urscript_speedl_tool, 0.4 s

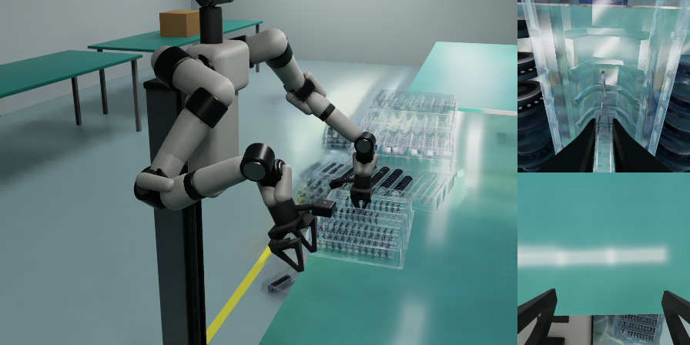R 101 601 1117, 43 89 -17, -37 0 -93, 89. L 348 810 1835, -1 100 -1, 32 1 95, 14. Base. Camera 830, 0 34 94, 100 0 0

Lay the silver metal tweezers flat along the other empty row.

speedl(in_tool([0.000, 0.000, 0.000, 0.00, 0.00, 0.00]), a=5) # right
rq_move(1) # right
speedl(in_tool([-0.001, -0.002, -0.007, 0.00, 0.01, 0.00]), a=5) # left
rq_move(210) # left
set_base([0.000, 0.000, 0.000])
